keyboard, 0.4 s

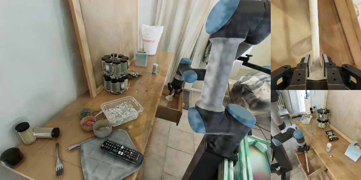R 332 576 874, -10 99 8, 77 13 -62, 20. Camera 806, 3 54 84, 100 -6 0

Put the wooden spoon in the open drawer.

> f6 s3 x20
